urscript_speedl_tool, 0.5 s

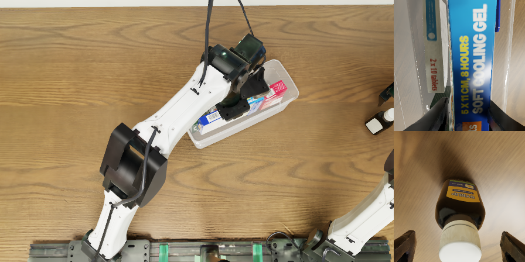R 508 791 320, -2 100 -3, 64 -1 -76, 66. L 84 770 323, 15 99 7, 43 0 -90, 25. Camera 900, 0 95 32, 100 0 0

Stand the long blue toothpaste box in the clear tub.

speedl(in_tool([0.002, 0.000, 0.004, 0.00, 0.00, 0.00]), a=5) # right
rq_move(106) # right
speedl(in_tool([-0.009, 0.001, 0.041, 0.00, -0.01, 0.00]), a=5) # left
rq_move(203) # left
